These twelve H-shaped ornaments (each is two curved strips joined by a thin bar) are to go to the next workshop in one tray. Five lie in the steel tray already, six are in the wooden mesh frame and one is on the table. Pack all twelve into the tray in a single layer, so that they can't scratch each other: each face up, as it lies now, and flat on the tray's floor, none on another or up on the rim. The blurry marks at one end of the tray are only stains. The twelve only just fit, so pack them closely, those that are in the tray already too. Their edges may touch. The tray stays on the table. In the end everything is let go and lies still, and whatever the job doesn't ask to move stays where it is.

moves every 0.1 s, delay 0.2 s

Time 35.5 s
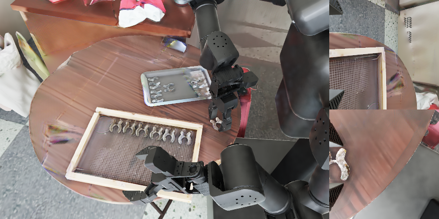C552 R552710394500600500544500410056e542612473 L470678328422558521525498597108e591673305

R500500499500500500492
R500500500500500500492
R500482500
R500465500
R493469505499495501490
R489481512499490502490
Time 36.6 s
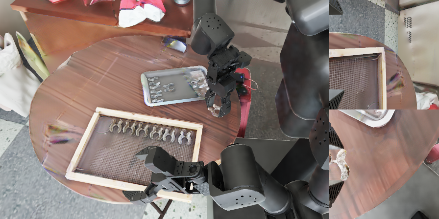C552 R548697402501600499564499423051e543602477 L470678328422558521525498597108e591673305

R477495528501482501490
R477497528500482502490e506501506
R478497527500483502490e507505508
R481500526500483500490
R481501526500482500490
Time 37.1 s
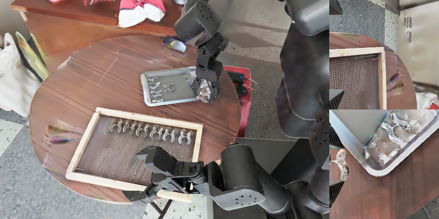C552 R538695417500600500587500450051e545598480 L470678328422558521525498597108e591673305

R481503526499482500490
R484504524499482500490e516488517
R483506527499480501490e516469517
R482506532500478501490e517462517
R490503526501483500490e513471511
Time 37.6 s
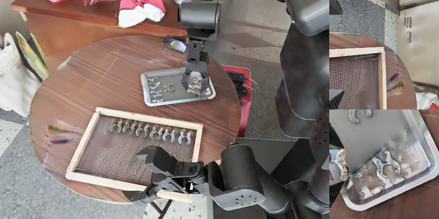C552 R528698430500600499598500479051e551599486 L470678328422558521525498597108e591673305

R494504524502486500490e510478508
R492505519501488500490
R493504516501492500490
R493504513501494500490
R494504510501494500490
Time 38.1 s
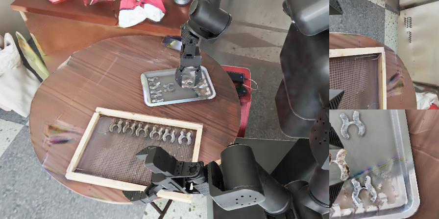C552 R524700439500600499600500503051e556589490 L470678328422558521525498597108e591673305

R495504509501495500490
R496502506
R496502506500497501490
R495503506500496501490
R497503506
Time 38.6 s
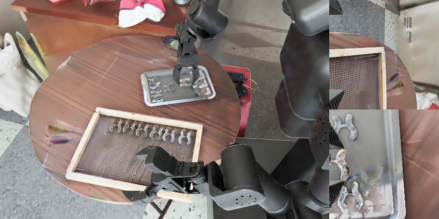C552 R522702442500600500599500512051e557587491 L470678328422558521525498597108e591673305

R497502504500498500490
R497502503500497500490
R498501503
R498500502
hold
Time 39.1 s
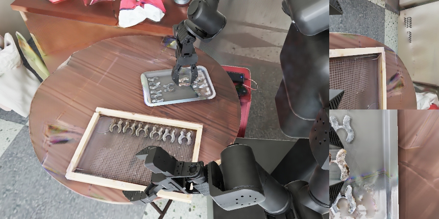C552 R521704444500600500599500517051e558586491 L470678328422558521525498597108e591673305

hold
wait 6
R500503500500498500490
R501506500500497500490
R502505500
R501506500
